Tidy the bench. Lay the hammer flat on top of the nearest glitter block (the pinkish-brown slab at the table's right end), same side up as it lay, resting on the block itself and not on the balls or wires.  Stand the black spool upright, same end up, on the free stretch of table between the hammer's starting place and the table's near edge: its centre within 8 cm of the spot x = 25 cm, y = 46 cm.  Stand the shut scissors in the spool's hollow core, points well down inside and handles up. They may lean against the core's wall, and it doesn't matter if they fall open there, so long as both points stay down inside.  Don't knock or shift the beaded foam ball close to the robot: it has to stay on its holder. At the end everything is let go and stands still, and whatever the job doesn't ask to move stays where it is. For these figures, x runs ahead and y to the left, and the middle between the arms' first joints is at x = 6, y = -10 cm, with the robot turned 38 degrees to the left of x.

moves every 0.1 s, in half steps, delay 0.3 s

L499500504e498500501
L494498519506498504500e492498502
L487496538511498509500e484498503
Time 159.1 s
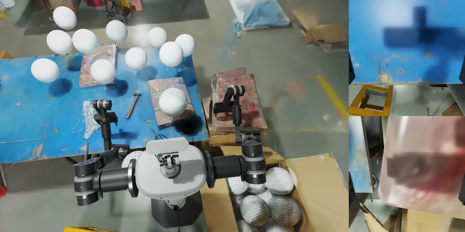C561 R583817426499600497599501513080e610803372 L371817406501600499599499512080e386805349

L484494556516496511500e476494504
L481492569521496512500e470494504
L480490580524498515500e463492504
L481488590528498516500e457490504
L482484600533498517500e451488505
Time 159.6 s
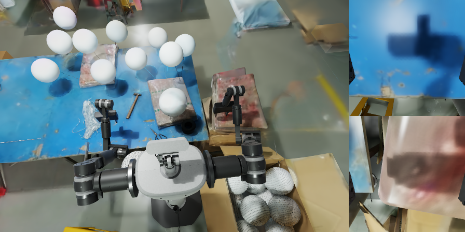C561 R583817426499600497599501513080e610803372 L370817415495600508599503513080e383805349

L485482604533500517500e449486504
L494480605534502514500e445484505
L501480607536504513500e442482504
L508482603535508512500e442480502
L517484598535510510500e442478502
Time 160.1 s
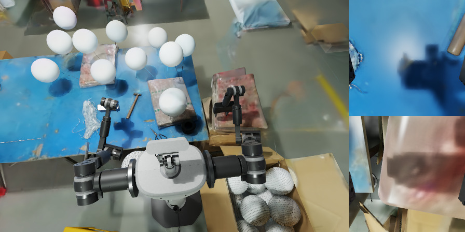C561 R583817426499600497599501513080e610803372 L368814440483592535598512516080e372803350

L525490589533512506500e441476500
L532496578531516505500e442476498
L536504566528518503500e444474497
L541510554523518501500e447472498
L543518543520518498500e449472498
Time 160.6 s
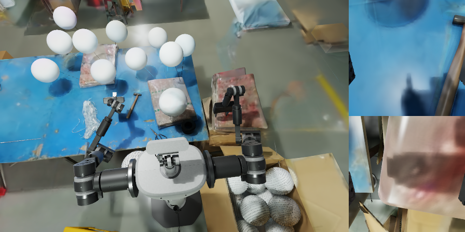C561 R583817426499600497599501513080e610803372 L375811466483574565599512511080e358798350

L542524533517520494500e453474497
L538530519513520496500e454474494
L533532510509518495500e458476495
L530534503506518494500e463478495
L525532498506516494500e467480494
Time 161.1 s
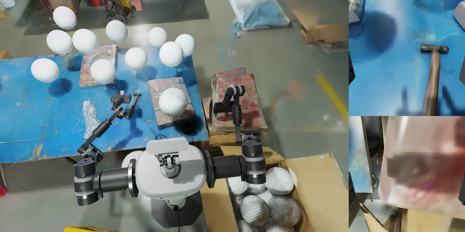C561 R583817426499600497599501513080e610803372 L390816478500560580600507495080e345792349

L517530494503512497500e471482495
L510524492501510497500e478484497
L505514496501508497500e482488497
L500506500e489492499
L497500503e496496499
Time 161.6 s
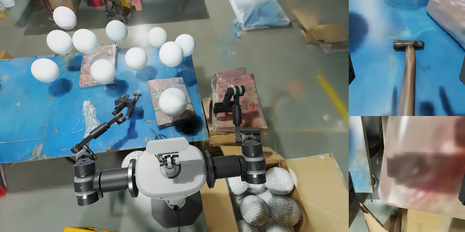C561 R583817426499600497599501513080e610803372 L399825477515556582598501481080e338788347

L495494504
L494492506
L496494506
L496494506
L496494506
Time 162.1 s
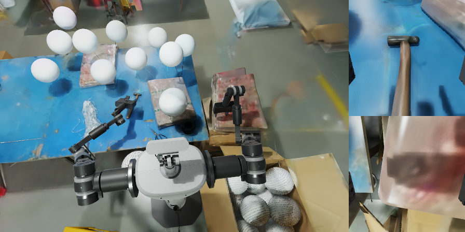C561 R583817426499600497599501513080e610803372 L400828476518556581598500478080e336786347

L497494503
hold
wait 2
L503528522502504499483
L506558544501506497483
L507586554499506498493
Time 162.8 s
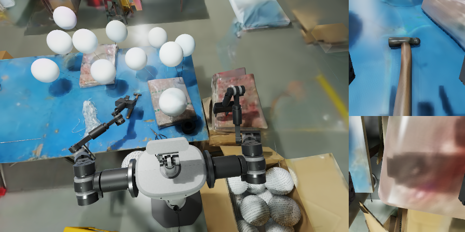C561 R583817426499600497599501513080e610803372 L399827476518555581598500478080e337787347

L511598560500508500500e578530527
L508592537e573538512
L510580511
L506554500
L505532496
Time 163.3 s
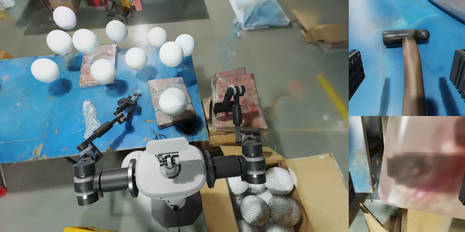C561 R583817426499600497599501513080e610803372 L400845488523554581596501473065e346790351

L502512499
L502504499
hold
hold
hold
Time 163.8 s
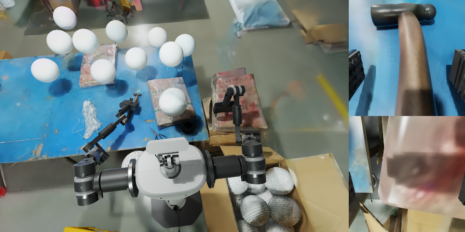C561 R583817426499600497599501513080e610803372 L400854489523554581596500473065e354795351

L506506498500500500482
L510510497500500500482
L508508498498500501460
L502504499498500501460
L500498500500500500467
L500500500500500500476
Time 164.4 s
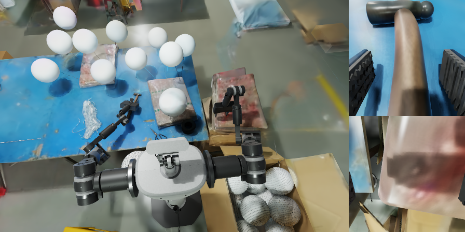C561 R583817426499600497599501513080e610803372 L401855489523554581596500473042e355796351

L500500500500500500476
L500500500500500500476
L500464500
L498430501
L511398501502504499490
L521380501502506499490
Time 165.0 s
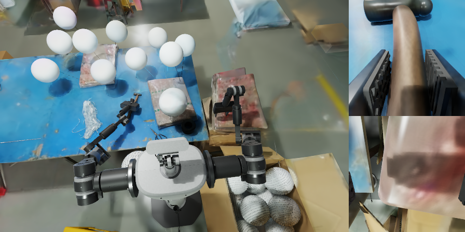C561 R583817426499600497599501513080e610803372 L402855488523555580596499473025e354795351

L568412495501514502490e494474521
L604450489501522502490e528494522
L632480484499524498490
L632492486500524500490
L632494486500524500490
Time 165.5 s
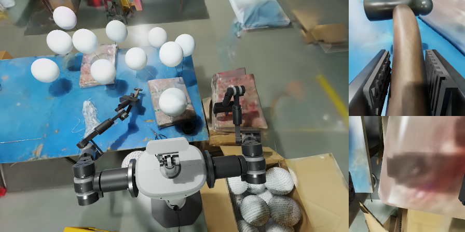C561 R583817426499600497599501513080e610803372 L410834487528556578594500466025e347787356

L632494486500526500490e569508526
L634496486500526500490e576512521
L638494484499524496490
L637496482501524497490
L634492486502524499490e580494526
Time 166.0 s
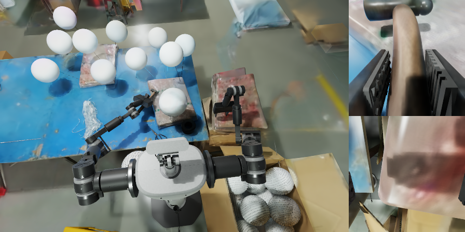C561 R583817426499600497599501513080e610803372 L444834483544557569584501446025e361786362

L634498484501524497490e589494521
L635500483501524496490
L585522491501516497490
L537538498e552518491
L510534499e537534477
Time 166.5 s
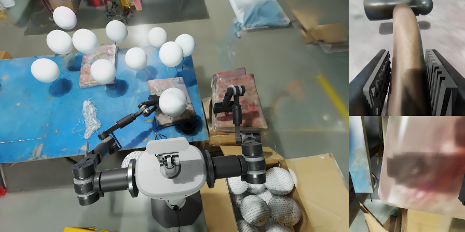C561 R583817426499600497599501513080e610803372 L477835478559556557570499428025e379786368

L507520496
L508508498
Le509508495
Le507506496
hold
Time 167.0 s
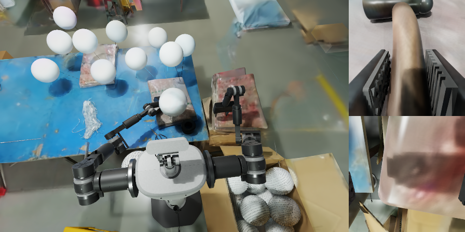C561 R583817426499600497599501513080e610803372 L485841477563555555566499425025e389787368

hold
hold
R484500497501486508500 L498500501500500500521
R470500491499470515500 L500498500500500500521
R458502486499458523500 L500500500500500500515
R451502485500452527500 Le515518487
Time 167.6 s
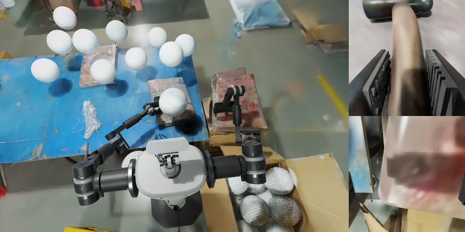C561 R582817426498600496599502515080e610803371 L485841478563555555566499425028e390788368

R448502481505452528500 L489466499e499518485
R446502482507450529500e510508486 L486430496
R448504481507450529500e513510483 L450414495503496501500
R450504483509452529500 L410418494501492502500
R448502483514454529500 L379440491501488502500
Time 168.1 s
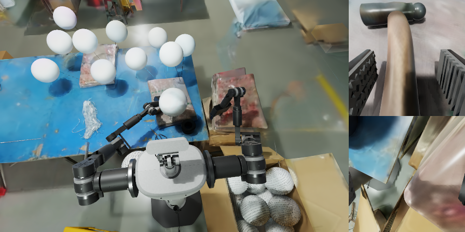C561 R570817423477597494581523554080e610805369 L486836476564555554566498425045e389790366

R448502481516454530500 L365460492501486504500
R448504481519454532500 L358472490501484504500
R448504481519456532500 L358472490501484502500e416518454
R448504481521458531500 L359472487501484502500
R448502481523460532500 L360470489501484504500
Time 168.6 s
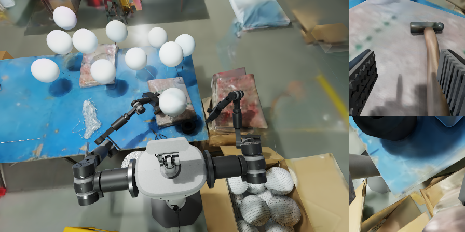C561 R556817418455589490540530587080e611808364 L462818474558555560572498431045e370791361

R448502481525460532500 L359472487501484504500
R448504481527462531500e503516470 L359470487501484502500
R455504483524470528500e503514472 L357470488501484502500
R465504484519478521500 L357468488503484503500
R482504491509488510500 L357468488503484503500
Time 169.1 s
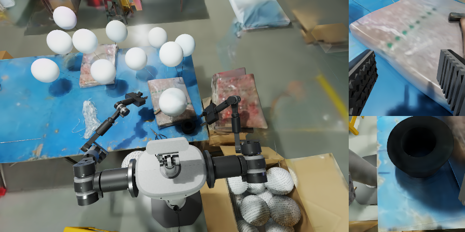C561 R542817414434574487495513599080e610812358 L428810471549556567581499442045e349792351

R494502496 L357470488501482504500e417466453
L357468488501482504500e419460453
L357466486501484504500
L378470487503486503500
L400476491503488503500
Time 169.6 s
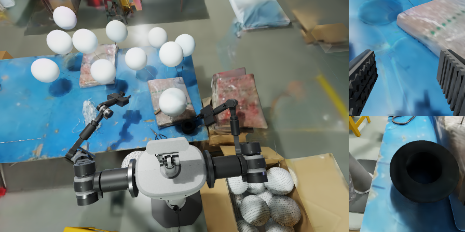C561 R536818412428567485480500598080e610814354 L395803467539556574589498454045e330787340

L443490493501494504500
L474496498
L492498501
L494498500
L494498500
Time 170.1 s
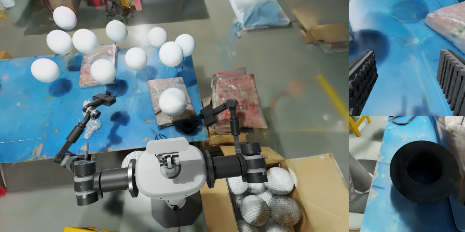C561 R536818412428567485480500598080e610814354 L373797465531555578593499463045e319781331

L496498501
hold
hold
hold
R476524491501502502482
R450548481501502502482
